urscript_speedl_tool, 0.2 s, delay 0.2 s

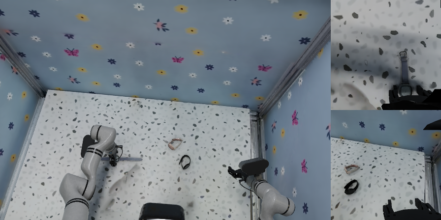R 334 1166 279, -14 82 55, 98 1 22, 62. L -217 1292 355, 0 100 -1, 2 1 100, 52. Camera 1305, 2 90 43, 100 -2 0

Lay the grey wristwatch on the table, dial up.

speedl(in_tool([0.000, 0.000, 0.000, 0.00, 0.00, 0.00]), a=5) # right
rq_move(0) # right
speedl(in_tool([0.000, 0.000, 0.000, 0.00, 0.00, 0.00]), a=5) # left
rq_move(172) # left
